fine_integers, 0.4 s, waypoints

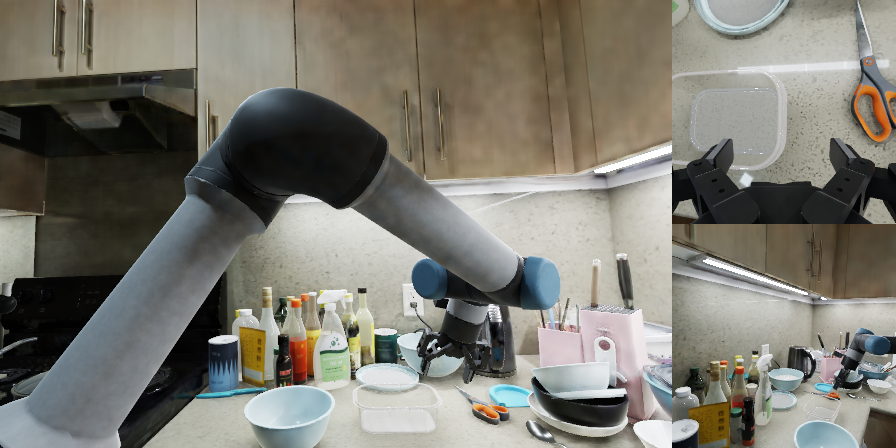R 719 -98 113, 17 36 -92, 52 -82 -23, 85. Camera -33 -301 395, 84 53 8, 54 -84 -4
71945,-9763,11271,-27081,-7204,-3804,8491

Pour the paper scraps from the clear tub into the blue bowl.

72031,-9883,12426,-27096,-7282,-3951,8497
